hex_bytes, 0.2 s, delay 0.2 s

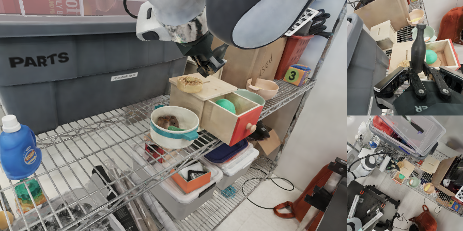R 93 165 517, 37 66 65, 64 32 -69, 27. Camera 353, 5 51 86, 100 -10 0

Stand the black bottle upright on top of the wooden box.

84A80A8BA9348AA6AFFFF
